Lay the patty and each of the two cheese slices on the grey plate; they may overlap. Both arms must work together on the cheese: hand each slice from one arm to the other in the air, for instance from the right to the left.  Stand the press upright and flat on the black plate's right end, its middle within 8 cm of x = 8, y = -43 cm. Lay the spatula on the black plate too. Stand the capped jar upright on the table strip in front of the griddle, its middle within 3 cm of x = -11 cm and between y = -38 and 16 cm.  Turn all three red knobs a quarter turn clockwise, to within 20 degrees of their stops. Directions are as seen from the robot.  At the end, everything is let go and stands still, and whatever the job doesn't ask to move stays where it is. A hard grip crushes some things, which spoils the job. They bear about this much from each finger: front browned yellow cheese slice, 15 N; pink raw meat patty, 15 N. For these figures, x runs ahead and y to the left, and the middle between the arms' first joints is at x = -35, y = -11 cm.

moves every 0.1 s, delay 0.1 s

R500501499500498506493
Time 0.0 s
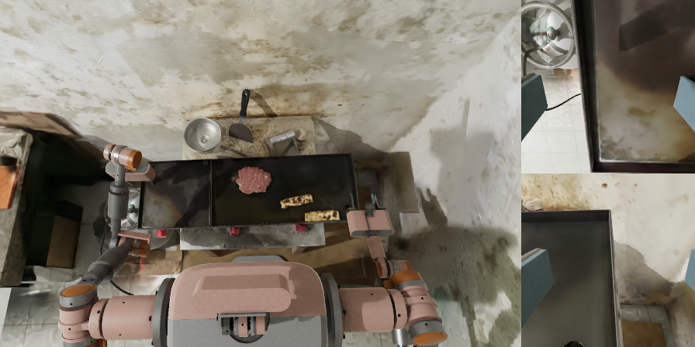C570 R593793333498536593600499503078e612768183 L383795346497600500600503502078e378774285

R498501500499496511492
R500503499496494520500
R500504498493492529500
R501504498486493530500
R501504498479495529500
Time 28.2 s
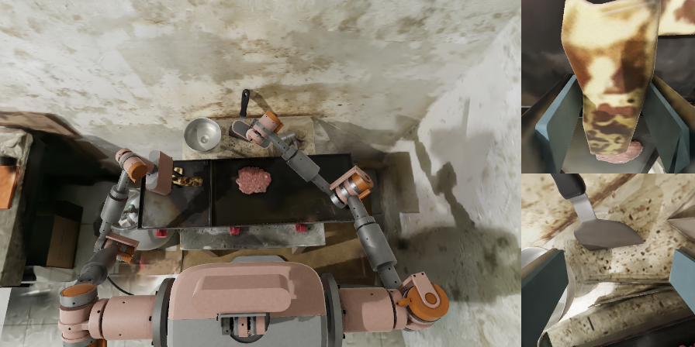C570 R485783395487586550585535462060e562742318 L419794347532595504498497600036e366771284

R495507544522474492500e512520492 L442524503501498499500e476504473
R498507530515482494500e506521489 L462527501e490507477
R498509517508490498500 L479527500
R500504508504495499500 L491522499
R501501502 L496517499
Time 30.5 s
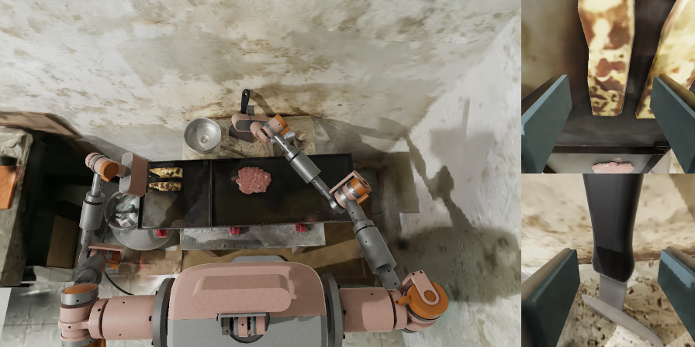C570 R480792421473567569595528511046e562747315 L394800347535594505497496600048e355771274

R496510509 L500490500
R497509508 L500497500e505501502
R498504505500500500469 Le505502501
R499501502500500500469
R500500500500500500485
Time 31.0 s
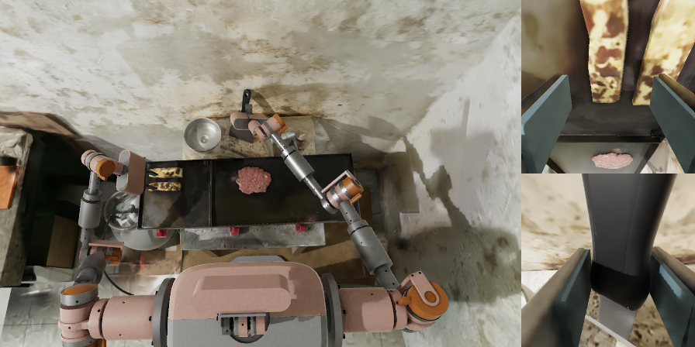C570 R478797425473567569596527511031e555745314 L394795347535593505497495600048e355770276

R500499500500500500485
R500499500500500500485
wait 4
R501492498 L500502501501500505505
R503484495 L500505502503501511505
R509472489502503501490 L501511503507503522500
R514464484503506503490 L500515504510504531500
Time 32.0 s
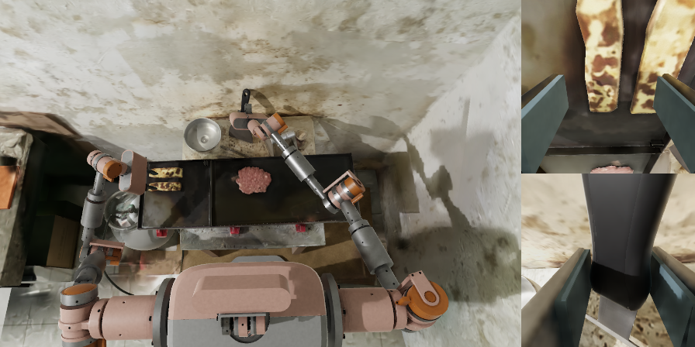C570 R479792423473567569596527510030e558746313 L393797348523597509498492600052e356770278

R522459476506511507490 L503513499512506534500
R531455470509516511490e523538478 L505511495512507536500
R534459463509516517490e524545468 L507507489510507532500e519506506
R532464457509515523490 L510505483509508528500e522510501
R531476453506510529490 L510501479509507525500
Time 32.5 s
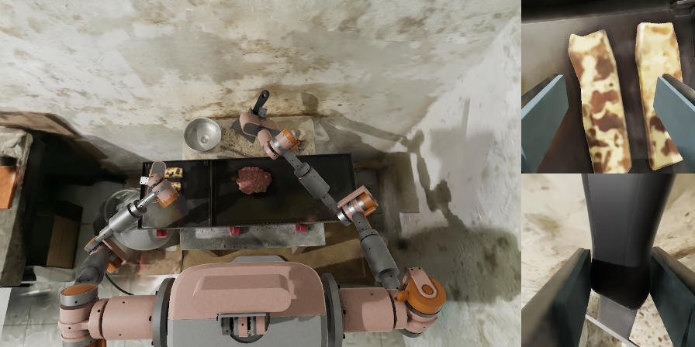C570 R492769409479553582587548492030e572762304 L394801347465590528517477596052e361771281

R530487449503506535490 L510500474508508523500
R533505448496504536490 L509497473508508520500e519517485
R534519449491501534490 L510497471507507517500e525526470
R538529454486502529490 L510498467507507514500
R541536456481503523490 L510498465507508513500
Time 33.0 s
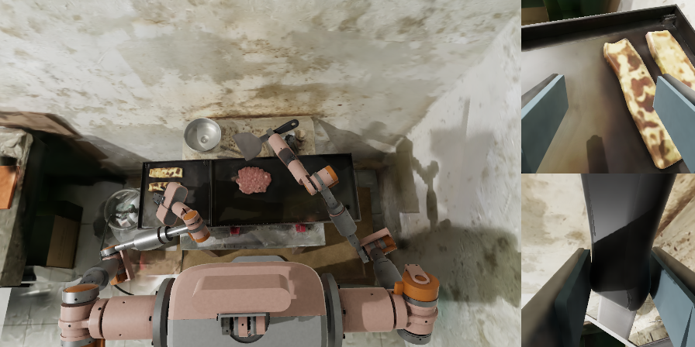C570 R509769383459540582542588478030e590783277 L398799334440565546539475588052e371779272

R545539462478506516490 L509499459507509512500e525532416
R548538466477508511490e513507465 L509500455507510512500e517524404
R551536470477511505490e503505476 L506504446509514510500
R551536471475514501490 L504507443511520510500
R551532475476515497490 L497520443511528508500e430467399
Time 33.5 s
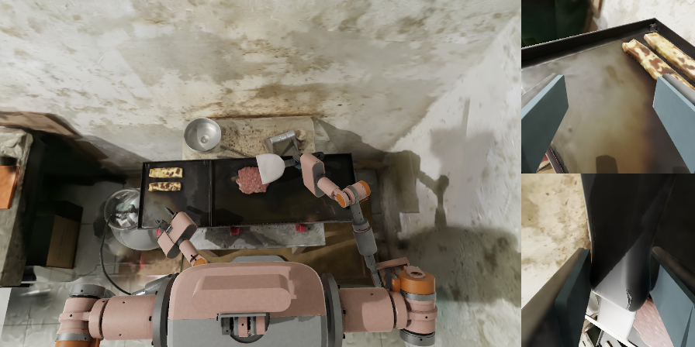C570 R531787367458559569519580443030e601788259 L403798315438544565560473575052e379791234

R550528479479515495490 L492529449511533506500e403449436
R535518486486511495490 L484538462511534505500
R522511491491507497490e495500505 L480545475511535503500
R510505497496504499490 L482535486508526504500e446460512
R502501500 L486523493505517504500e474475500
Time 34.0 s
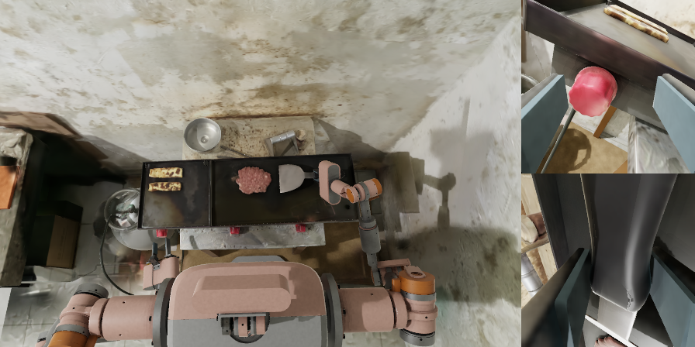C570 R553801356478583552507554416030e600788260 L399814292486520597592465520052e336767210

L494510497502508501500
L497504499
hold
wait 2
R496506500
R492513501
